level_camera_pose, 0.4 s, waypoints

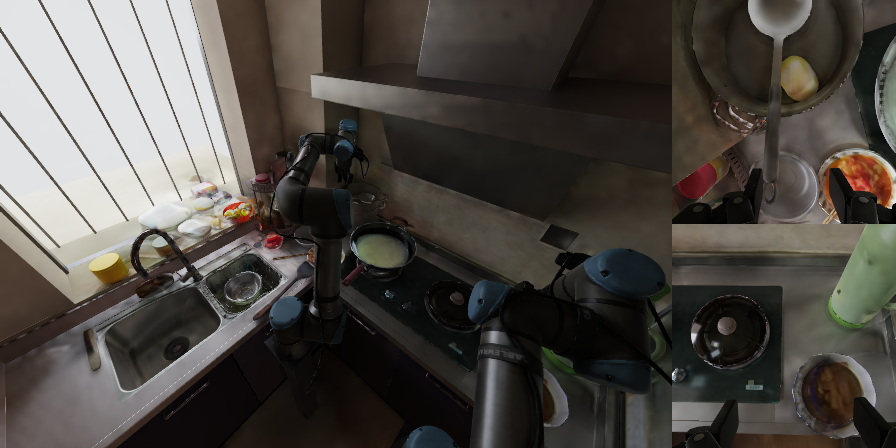R 514 554 347, 31 88 36, 76 0 -65, 87. L 33 618 1114, -4 99 16, 51 16 -84, 53. Camera 1176, 0 62 78, 100 0 0
R629639337531588536576500435087 L508654528496599516551516416053

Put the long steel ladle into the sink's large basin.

L504656535496599515551515416054
